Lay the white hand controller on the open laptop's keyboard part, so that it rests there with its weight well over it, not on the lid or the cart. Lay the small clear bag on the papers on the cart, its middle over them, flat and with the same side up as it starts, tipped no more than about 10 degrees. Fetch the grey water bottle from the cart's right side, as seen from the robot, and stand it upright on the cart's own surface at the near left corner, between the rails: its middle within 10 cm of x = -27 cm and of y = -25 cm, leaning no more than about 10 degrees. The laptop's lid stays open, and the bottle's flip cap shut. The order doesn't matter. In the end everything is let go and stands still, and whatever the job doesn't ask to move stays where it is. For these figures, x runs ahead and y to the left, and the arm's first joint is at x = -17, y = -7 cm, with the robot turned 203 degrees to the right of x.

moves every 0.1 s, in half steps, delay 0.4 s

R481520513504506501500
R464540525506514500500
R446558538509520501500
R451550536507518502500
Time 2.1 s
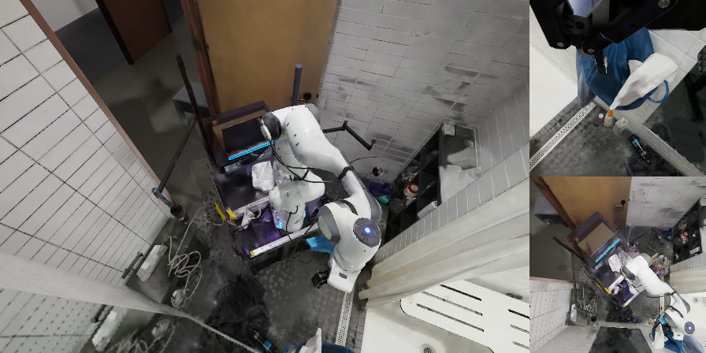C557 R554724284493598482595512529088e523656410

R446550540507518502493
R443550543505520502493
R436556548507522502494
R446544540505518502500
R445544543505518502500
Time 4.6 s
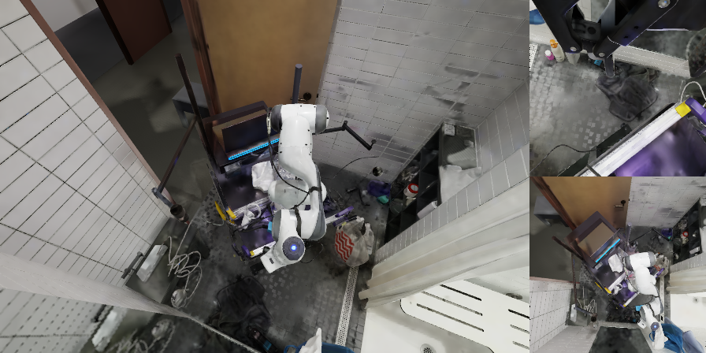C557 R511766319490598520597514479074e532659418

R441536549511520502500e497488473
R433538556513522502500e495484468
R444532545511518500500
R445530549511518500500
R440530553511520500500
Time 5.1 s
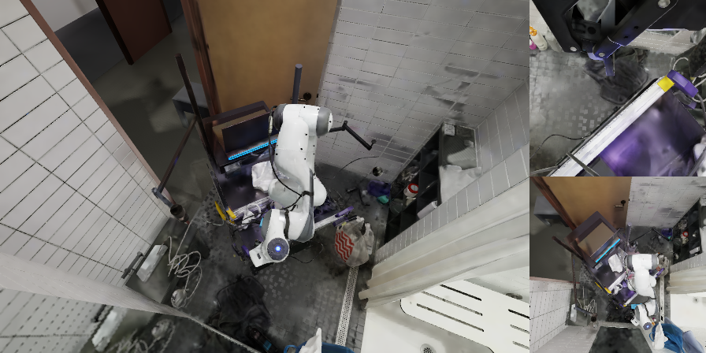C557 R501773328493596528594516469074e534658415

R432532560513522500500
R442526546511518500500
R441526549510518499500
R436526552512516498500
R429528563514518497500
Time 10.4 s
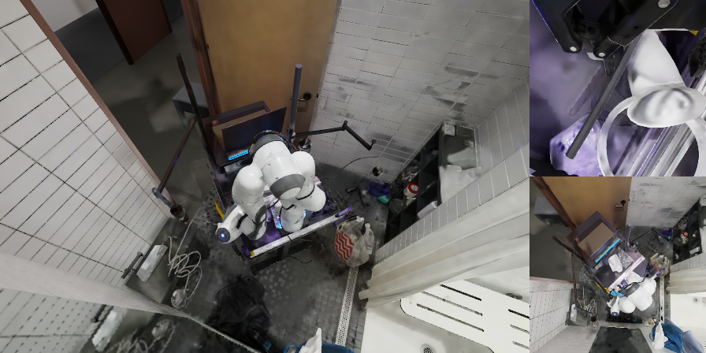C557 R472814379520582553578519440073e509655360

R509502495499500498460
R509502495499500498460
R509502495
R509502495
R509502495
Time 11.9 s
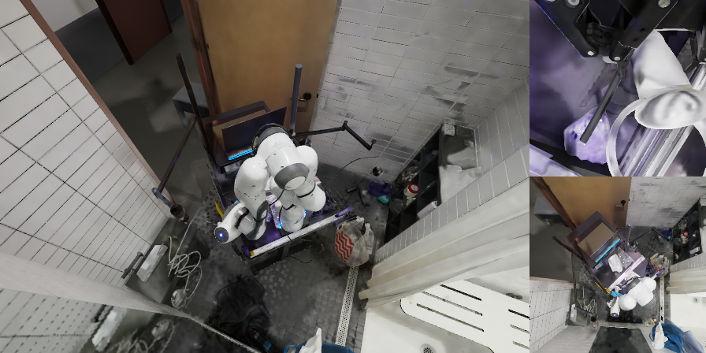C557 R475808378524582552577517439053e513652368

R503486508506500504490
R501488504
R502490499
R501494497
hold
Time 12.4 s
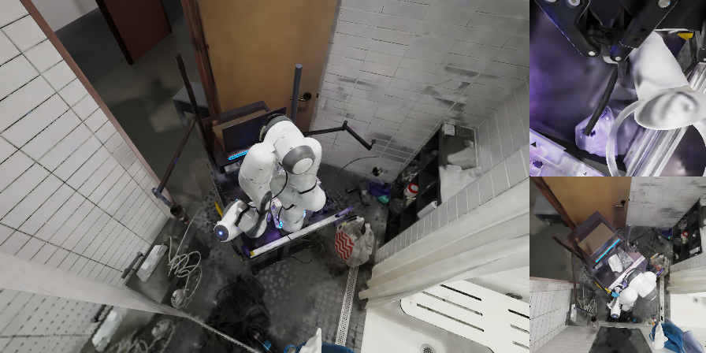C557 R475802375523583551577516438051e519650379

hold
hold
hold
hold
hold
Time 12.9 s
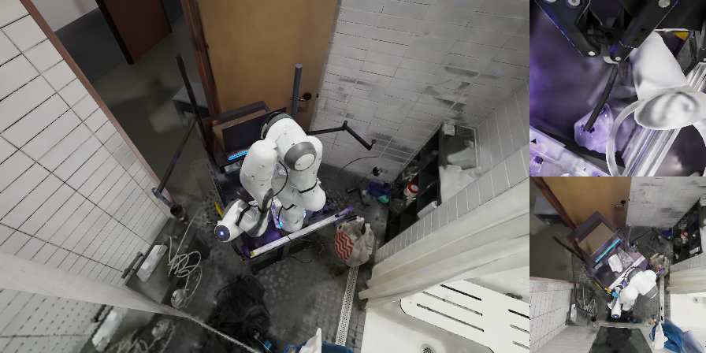C557 R475801375522583552577518438051e520650381

R504486528500504500490
R510472552499510498490
R514462565499514498490
R515456573496516499490
R515452578494518500490
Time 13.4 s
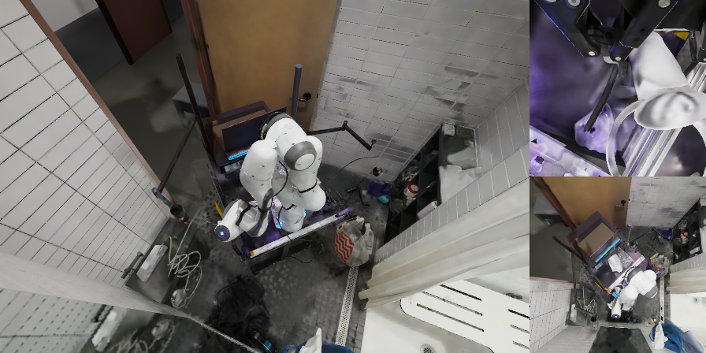C557 R476801376522583552577518439051e521650383

R513454572492516501490
R508444584492518501490
R502434597492518501490
R494420610492520501490
R486410617492520501490
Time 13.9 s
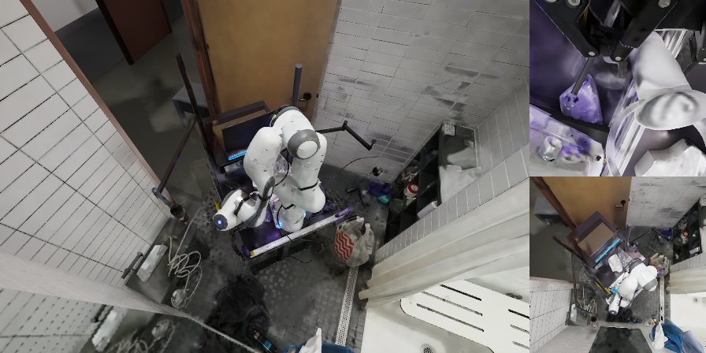C557 R477794389527580553572519433051e528651394

R476398617492520503490
R471392616492518503490e586534540
R466388614494518502490e566526523
R463386611494516502490
R460384610494516500490
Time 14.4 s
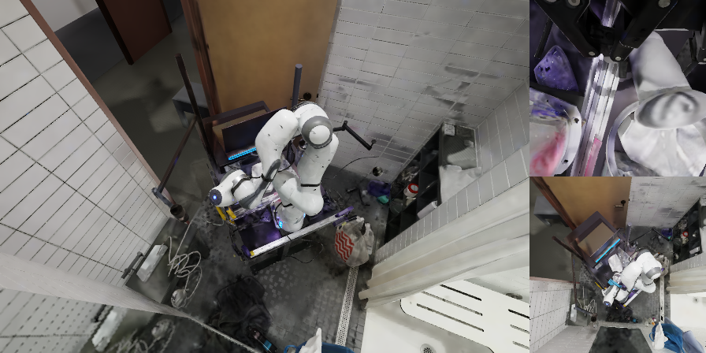C557 R478782407534581548562519424051e544656408

R460382610496514499490
R460378610496514499490
R460378608497514497490
R460376608495514498490
R460376608494514496490
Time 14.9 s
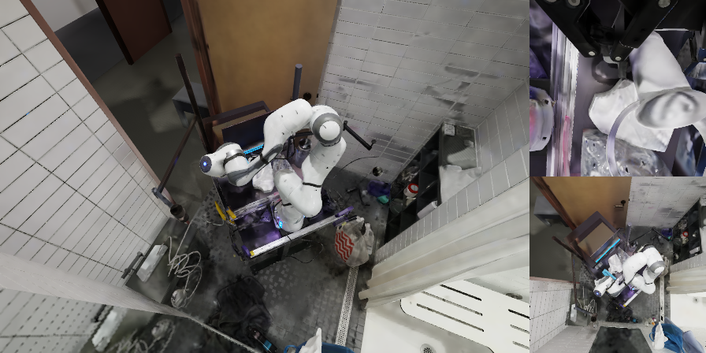C557 R472762428539583541551518416051e555660414

R460376608494514496490
R458374604494516496490
R458376604494516496490
R456376605496516495490
R460390597497514497490
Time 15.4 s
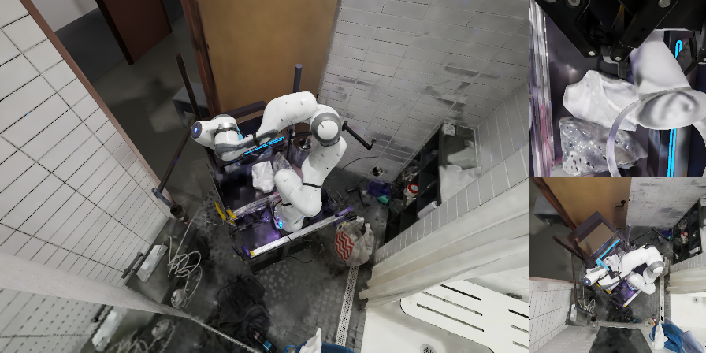C557 R467742448541584535542517411051e555660414

R464404589499512496490
R467414582499510498490
R471430557501506497490
R476440559503506501490
R479448567504506505490
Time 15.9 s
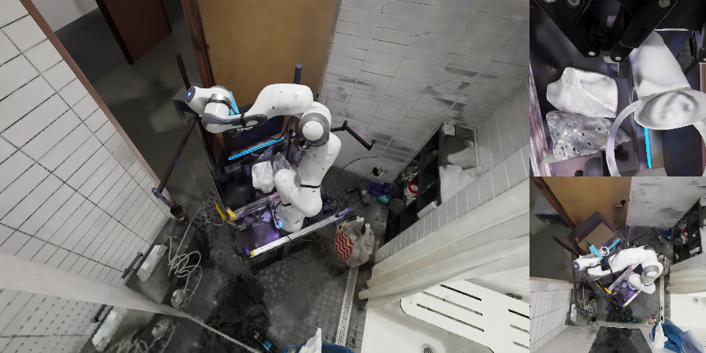C557 R464725469544586526531513406051e545656410

R482454568505504507490
R486462579506506511490
R489468584507506513490
R486470569507504513490
R485478571505506513490
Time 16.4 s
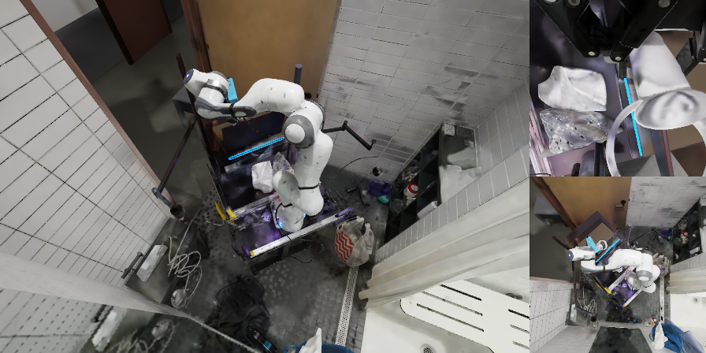C557 R465718482547586521523511403051e535654408

R482484576505510513490
R480492588505512515490
R479488573505508513490
R479498573505514513490
R481502577504518511490
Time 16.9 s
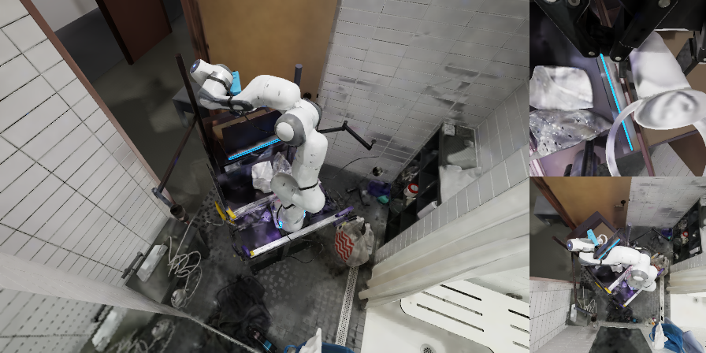C557 R468719496547587518514513402051e530656410

R481508583503522509490
R478502569503518509490
R478508569503520509490
R480508571505524509490
R482510576506526506490
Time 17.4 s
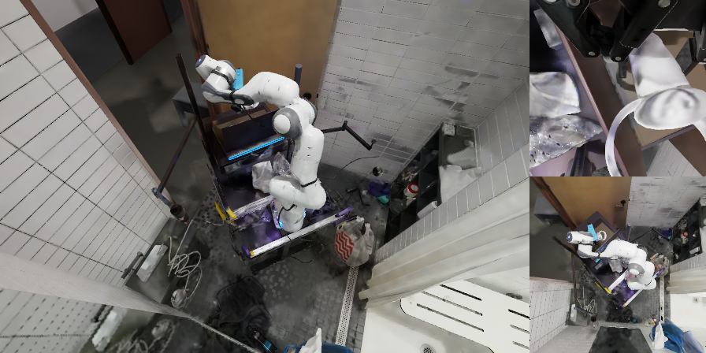C557 R470725508546588514504513401051e528662422

R482496564505520507490
R481504562505524507490
R483508561506528506490
R488516568506532506490
R486498556506524506490
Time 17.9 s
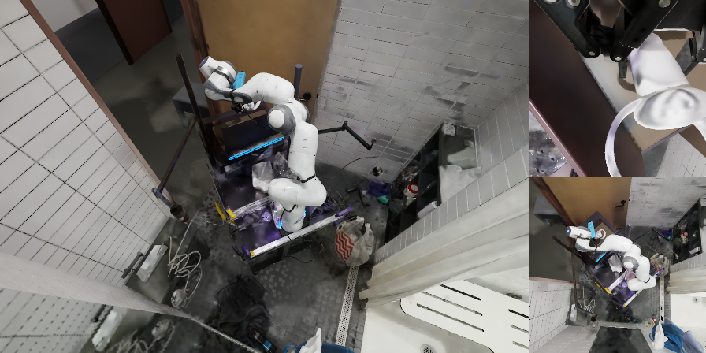C557 R470737519549587506490512401051e524673434

R488506551506528506490
R491512548506532506490
R493512547508534506490
R494522542508536504490
R494530538508538504490
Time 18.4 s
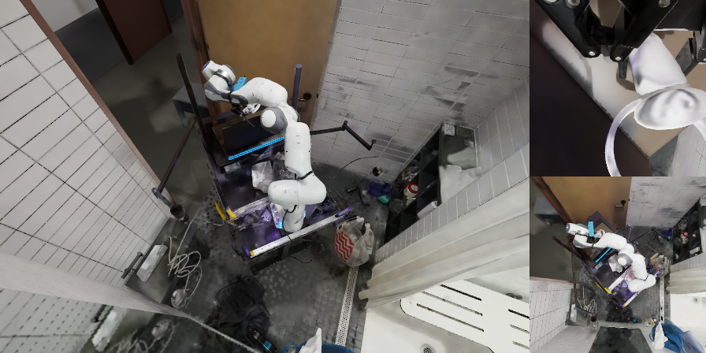C557 R470750526552586497475512404051e516685443

R492520532508534504490
R488522527510534503490
R487524524510534503490
R487500524511526507490
R485498522511520507490
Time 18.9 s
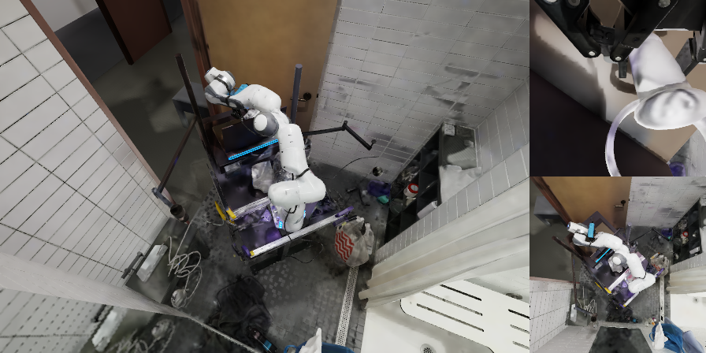C557 R471764529554583486457513411051e508699448

R485494522512518509490
R489480523512514509490
R490478525510510509490
R490476527510506511490e502494499
R488474527511506513490
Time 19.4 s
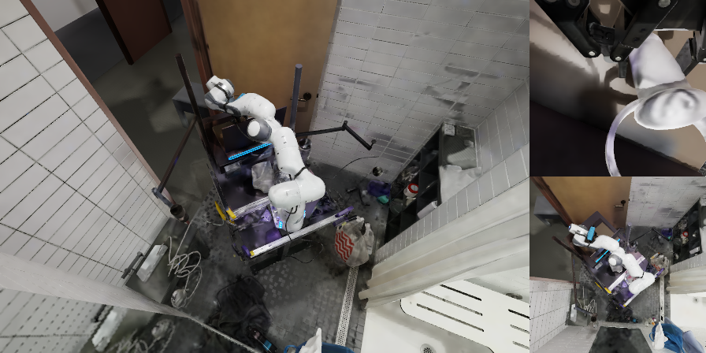C557 R470778528555580478444516419051e501711450

R487470530511504513490
R485474529510502516490
R484480527510502516490
R483484525510502516490
R481490524510502516490
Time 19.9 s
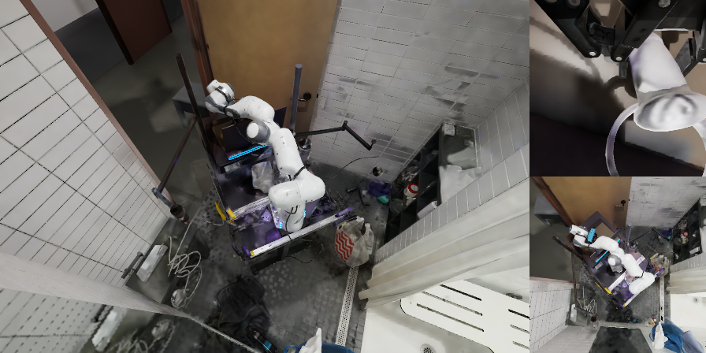C557 R470783527556579475440518422050e500715450

R480496522510502518490
R480496522510502518490
R480496522510502518490
R480496522509502518490
R480496522509502518490
R480496522509502518490
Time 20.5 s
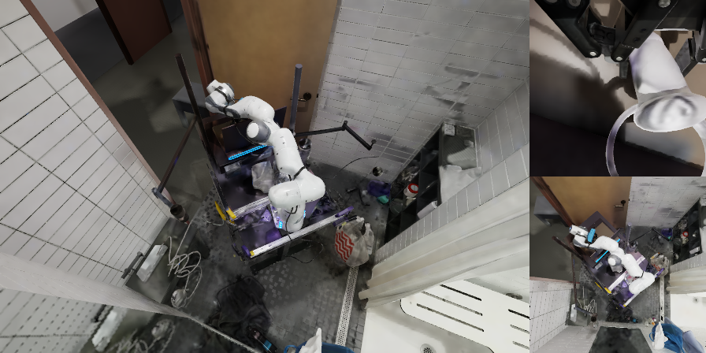C557 R470783527556579476440519422050e500714450

R480496522508502516490
R480496522508502516490
R480496522508502516490
R480496522508502516490
R489498510503502509539
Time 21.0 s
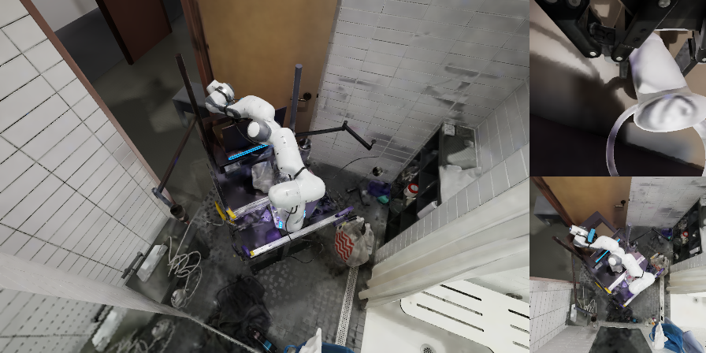C557 R470783527556579476440519422050e501714451

R497500499500500500539
R501482497501500502539
R504450505502500506531
R500402517506500511522
R499366526508502512513
R505348532509500514500
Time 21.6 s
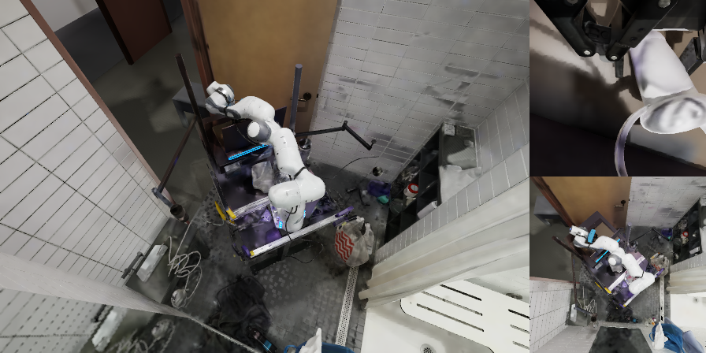C557 R470786525557578475440519422062e501714451

R509344537506498517500
R518348538505496520500
R525356540505494521500e525440491
R528348537507488519500
R530338532506484517500
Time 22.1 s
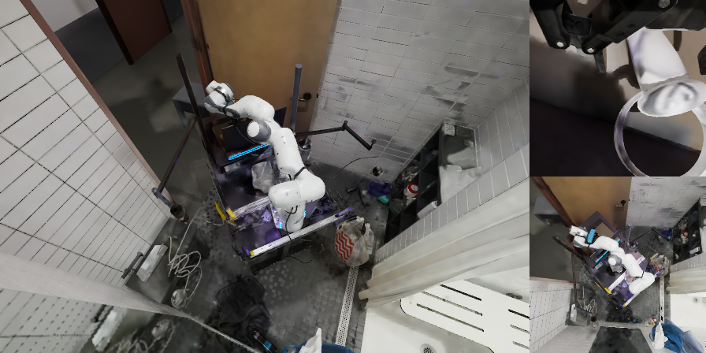C557 R471779524559576474440520423088e501712450

R525362527507486514500
R526344519508480512500
R530330513509474507500
R527352512509478507500
R534336499510472503500
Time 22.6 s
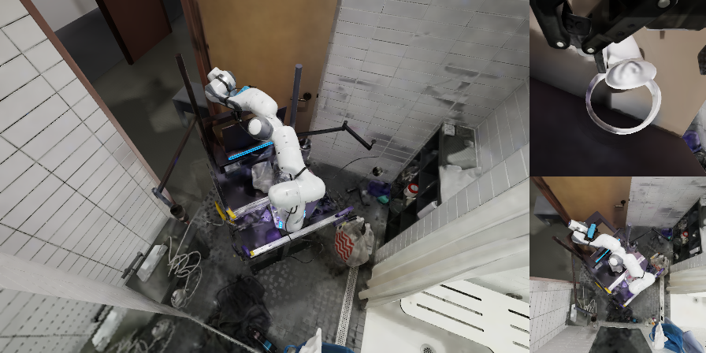C557 R476762527557579476442518421088e503705449

R538326487511468500500
R534354488509472501500
R541350466508468497500
R547350447507462495500
R549368428506460492500
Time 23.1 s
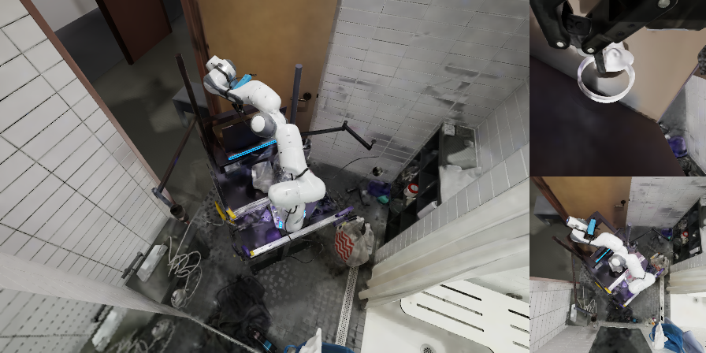C557 R479744527558579482450518416088e507695446

R548384415506462492500
R541410418506466492500
R538436415504468492500
R534454410501470491500e561402385
R531464408501470491500e548408379
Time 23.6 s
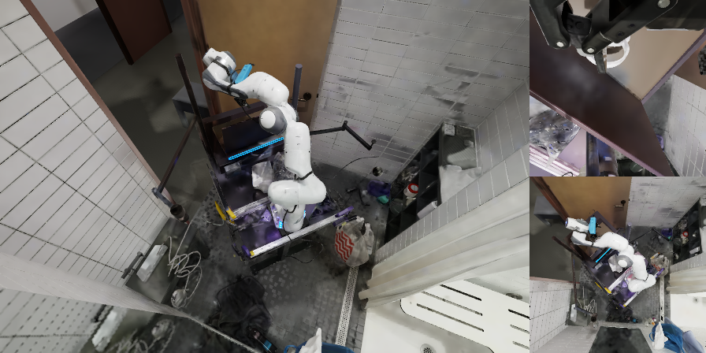C557 R485725520564577492465519408088e517679439

R525476404499472492500
R521486403499472490500
R518494400498474488500
R513492423499478492500
R510502426499480490500
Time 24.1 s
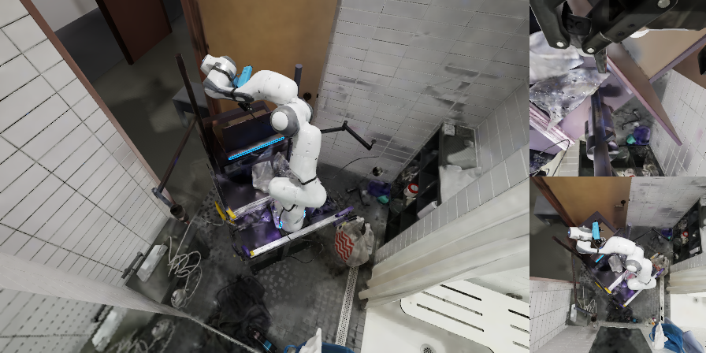C557 R491719504569572500480518404088e527664425

R506512426496480489500
R501522419495480487500
R496520440496482489500
R492532441495482491495
R493538439494482494495
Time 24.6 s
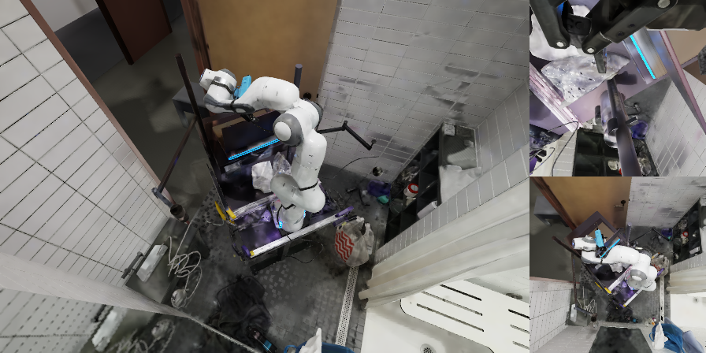C557 R494720488573568504492514401088e530655409

R494544430494482494500
R495534443495486498500
R496536440496484499500
R499538437496484501500
R502542427496482501500
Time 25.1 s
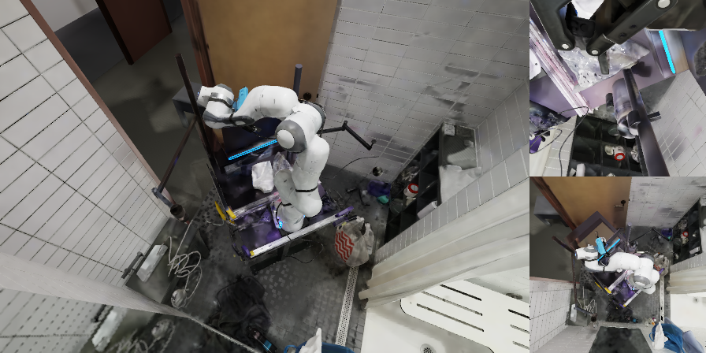C557 R495725474578562508503509400083e532652401

R500534441499484503500
R501536438499482503500
R505538435499482503500
R508544425498480501500
R506534439499484503500
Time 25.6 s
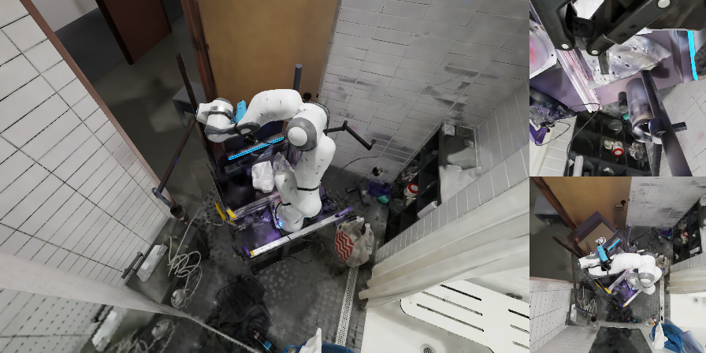C557 R495733462580559512512505401083e538653404

R507536436499482503500
R508538432499482503500
R507546423499480503500
R505538437499484504500
R503544431498484505494
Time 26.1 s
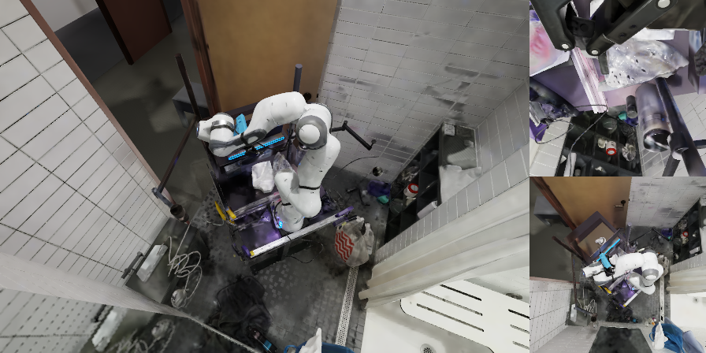C557 R496740449580557519522502403083e545655407

R499550424496484506494
R499558413496482506500
R497548425496486506500
R496550423496484506500
R497552420496484508500
